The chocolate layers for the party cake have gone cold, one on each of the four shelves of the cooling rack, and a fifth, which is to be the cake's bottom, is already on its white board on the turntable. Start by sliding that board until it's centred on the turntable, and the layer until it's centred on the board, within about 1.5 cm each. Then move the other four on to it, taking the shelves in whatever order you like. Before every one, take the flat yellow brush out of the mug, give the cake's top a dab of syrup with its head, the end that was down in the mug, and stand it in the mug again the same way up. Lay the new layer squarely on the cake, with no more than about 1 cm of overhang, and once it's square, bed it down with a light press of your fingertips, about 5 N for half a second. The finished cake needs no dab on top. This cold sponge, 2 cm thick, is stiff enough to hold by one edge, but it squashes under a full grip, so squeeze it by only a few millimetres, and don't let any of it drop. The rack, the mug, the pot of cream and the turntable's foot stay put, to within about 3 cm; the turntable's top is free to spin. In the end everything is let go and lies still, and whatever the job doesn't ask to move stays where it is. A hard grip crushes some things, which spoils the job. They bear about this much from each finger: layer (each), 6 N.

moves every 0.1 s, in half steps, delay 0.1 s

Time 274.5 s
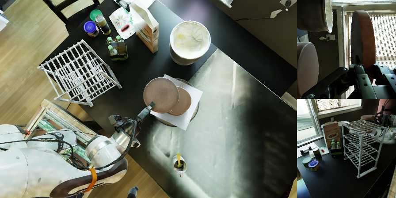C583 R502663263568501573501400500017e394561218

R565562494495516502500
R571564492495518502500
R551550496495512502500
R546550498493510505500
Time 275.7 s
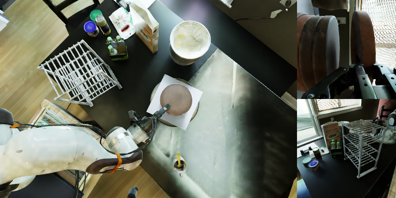C583 R519680262576508565505400507017e410571228

R514524498495502511500
R514524498496500513500
R510520498497500512500
R505514498497500510500
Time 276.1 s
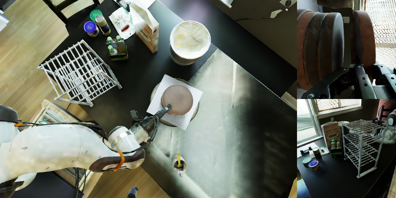C583 R521683262576510565506401508017e411573229

R501510498498500508500
R498508499498500508500
R498508499498500508500
R498506499498500508500
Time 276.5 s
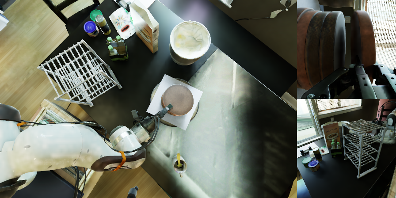C583 R521684262576511565507401509017e412573230

R498504499498500508500
hold
R496498498
R496494498
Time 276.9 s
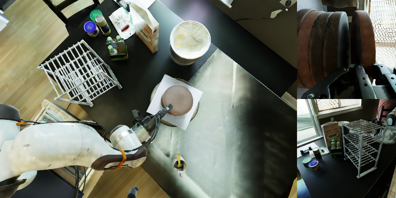C583 R522685262575514564511401509017e412573230

R497492496
R497492496
R497492496
R496494498
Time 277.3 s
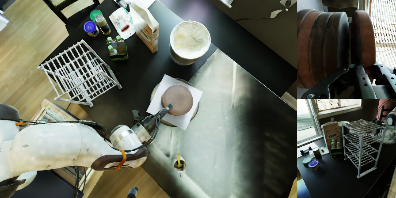C583 R522684262575514565511401509017e411573230

R496498498
R494500499
R494502499
R494502499
hold
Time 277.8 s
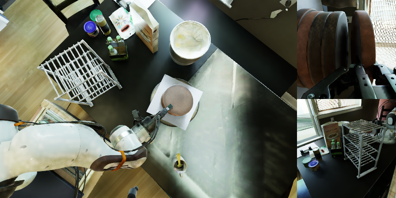C583 R521684262575515564511401510017e411572229

hold
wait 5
R503498504
R505498507
R505498507501500498511
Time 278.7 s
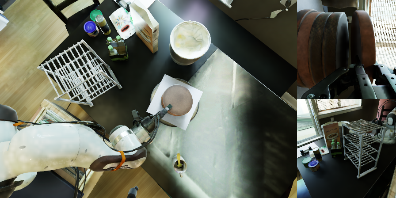C583 R521684262575515565511401509017e411572229

R506500505501500498511
R505500503501500498508
R506500501
R506500501
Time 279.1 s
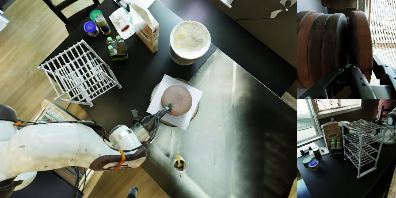C583 R521684263575514565511401509028e411572230

R506500501
R506502501
R506502501
R507504499
R505504498
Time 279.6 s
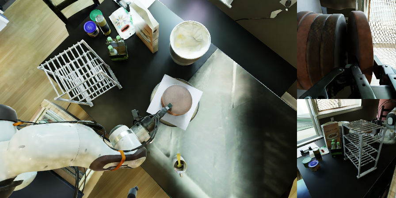C583 R521683263575514565510401509027e410572230

R506508501491502509506
R508514502481502520506
R507516504474502530510
R505510509472500535505
R502502510471498537510
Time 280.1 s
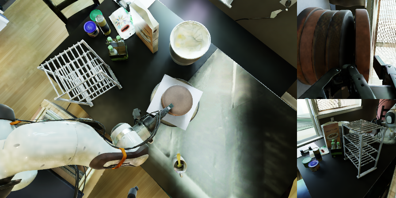C583 R523687263573528562521404518039e409571230

R501502507471500537505
R485502490478500527500
R469502476485500517500
R454504462493500510500
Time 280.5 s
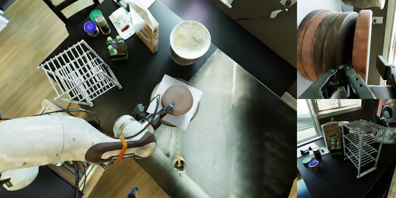C583 R523686264568544559532410529044e405569230

R443506452495502506500
R435496450493502510500
R433484454489500513500
R445462466481498522500
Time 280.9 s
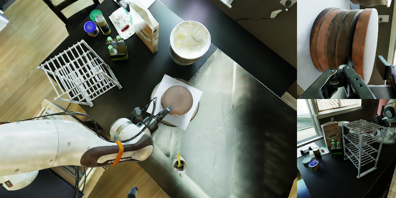C583 R517688257567548557536412532044e402566228

R460444478476500531500
R478438496471500537500
R491440509468502538500
R507456521465502539500
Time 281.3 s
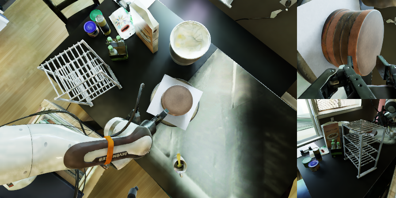C583 R514681254556565551549424543044e396562225

R516474521467504535500
R516490517473506527500
R525500517473506529500
R533506518470506530500
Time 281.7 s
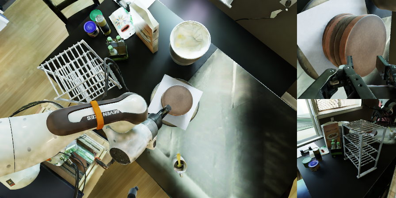C583 R515676258544580541560440553044e394562226

R543510521467504535500
R549512526465504539500
R555514529465504541500
R558514526463504540500
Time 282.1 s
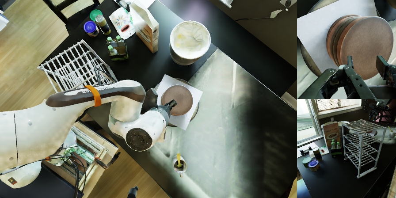C583 R519675262527592528569461561044e397565231

R562516528461504539500
R564520529458502540500
R559536525463502535500
R555548520466500528500
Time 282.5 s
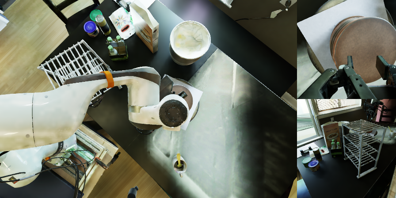C583 R524675267508599513575485565044e406573240

R548556512473500523500
R537546502480500514500
R528538498487502509500
R520530496491502505500
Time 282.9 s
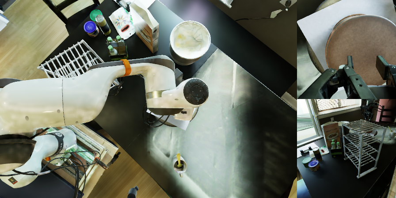C583 R529682269500600504575497566044e414583246

R511524496494502504500
R506522496
R503522499
R504524500
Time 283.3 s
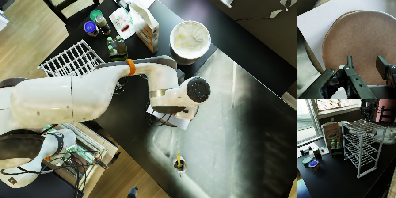C583 R530685269500600502575499566044e416586247

R504524500
R505520503
R505516503
R507512504
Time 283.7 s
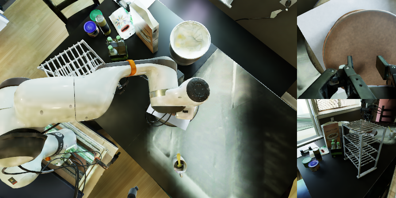C583 R529687268499600501575500566044e416586248

R507508504
R508508506
R506508505
R506508505
R505508503
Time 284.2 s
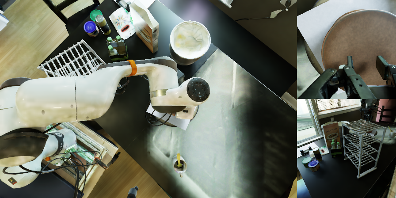C583 R530687269499600502576500565044e417587248

R504504500
hold
hold
hold
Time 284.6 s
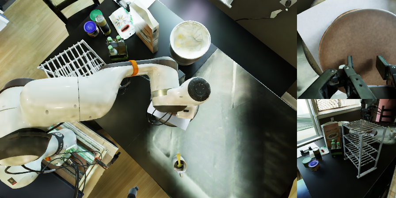C583 R531688269499600501576500565044e418588248

R496498500
R496498500
R496498500
R496498500
R496498500
R496498500
R496498500
R496498500
R496498500
R496498500
R496498500
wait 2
R498506499
R498512499
R498518499
R498522499
R500526500
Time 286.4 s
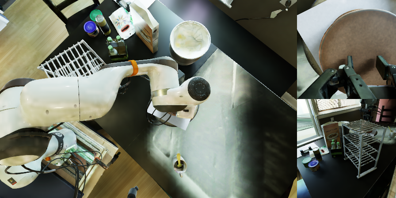C583 R530689269498600501576501565044e418588248

R503528499
R505524498
R510520498
R510520498
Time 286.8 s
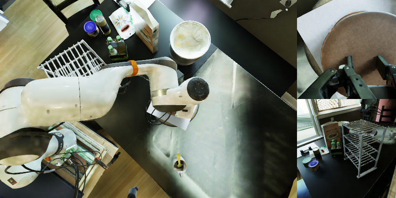C583 R529690269497600501576502565044e418588248

R510520498
R510518498
R512518499
R510518498
R510514498
R510512498
R507508499
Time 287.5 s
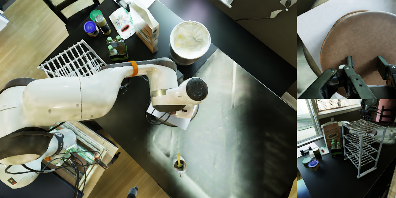C583 R529691269498600501576501565044e418588248

R507508499
R504506500
R504506500
R504504500
R504504500
R504504500
R504504500
R504506500
R503508499
R503508499
R503508499
R503508499
R503508499
R503508499
R503508499
R503508499
R503508499
R503500499
R502492501
R502484501
R503476499
R502456501
R502436501
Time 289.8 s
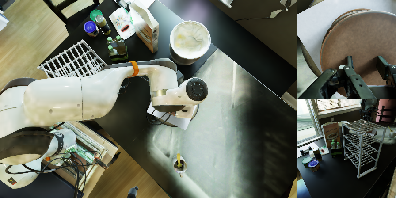C583 R530691269499600501576500565044e418588248

R498402499
R490372497
R463352489500500504512
R441344480500500504512
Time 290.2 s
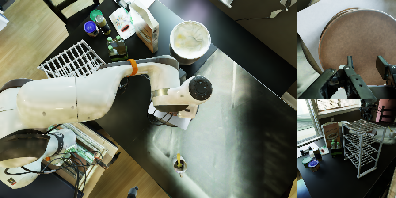C583 R532681269501600502575498566047e416585246

R408354470500500504525
R382370464499500506516
R392410471499500506532
R382420469501500507523
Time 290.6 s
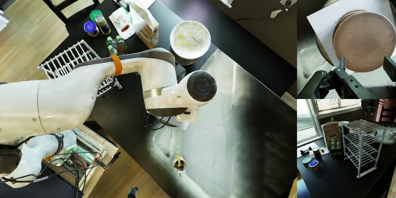C583 R525662266502600501575498566075e408575241

R375420464499502506514
R397438470499502506505
R419452478502502505500
R443470485502500505500
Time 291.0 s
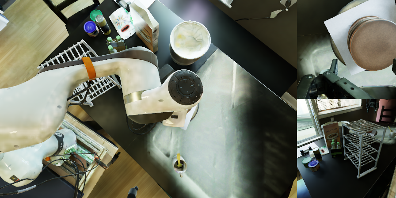C583 R514654263501600501575498566089e399567236

R460484487
R469490487
R474488489
R478486494
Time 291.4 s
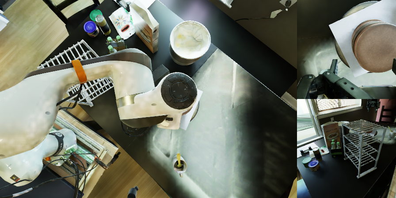C583 R511654262500600501575499566089e396565233

R482484496
R488488497
R495494497
hold
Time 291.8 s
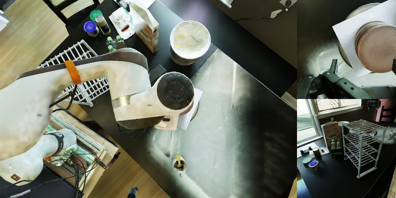C583 R509652262499600501575500566089e395563232

R503504499
R504504502
R504504502
R505502503
R506502501
R506502501
R506502501
R506502501
R506502501
R506502501
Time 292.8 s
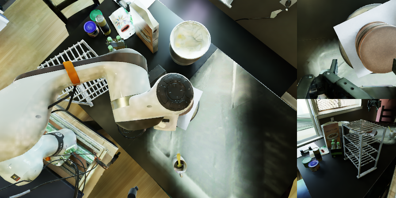C583 R508652262499600501575500566089e394563232

R506500501
R506498501
R504498500
R504498500
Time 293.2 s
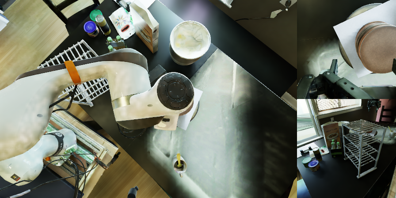C583 R509652262499600501575500566089e395564232

hold
hold
hold
hold
hold
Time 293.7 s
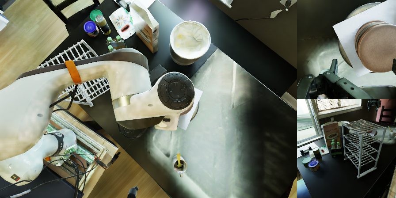C583 R509652261499600501575500566089e395564232

hold
hold
hold
hold
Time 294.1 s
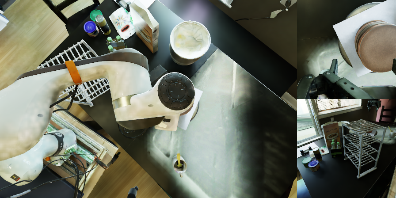C583 R509652261499600501576500566089e395564232

hold
hold
hold
hold
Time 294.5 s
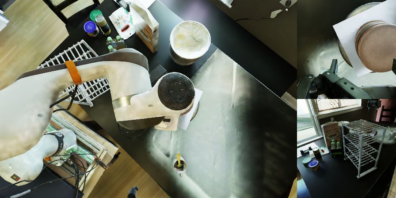C583 R509652261499600501576500566089e395564232

hold
hold
hold
hold
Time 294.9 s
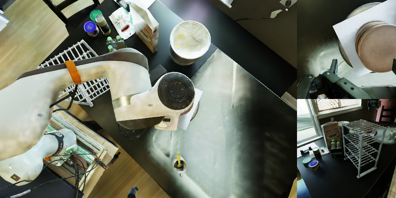C583 R509652262499600501575500566089e395564232

done
